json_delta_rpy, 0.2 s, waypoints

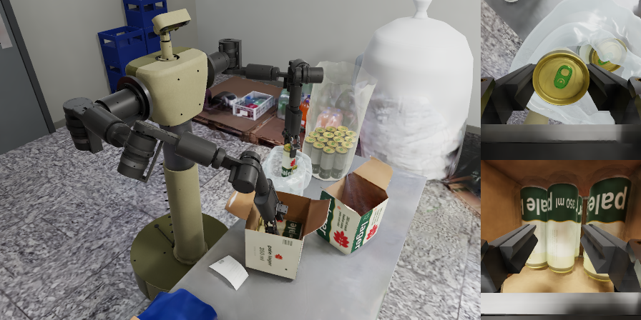R 586 -147 156, 14 32 -94, 30 -91 -27, 54. L 432 233 201, 0 1 -100, 75 -66 -1, 54. Camera 935 -886 982, -46 68 -56, 83 56 0

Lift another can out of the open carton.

{"right": {"position": {"x": 0.4, "y": -0.4, "z": -12.7}, "rotation": {"roll": 1.5, "pitch": 0.6, "yaw": 0.0}, "grip": 0.72}, "left": {"position": {"x": 0.8, "y": 1.2, "z": -11.3}, "rotation": {"roll": 0.0, "pitch": -0.1, "yaw": 0.0}, "grip": 0.53}}
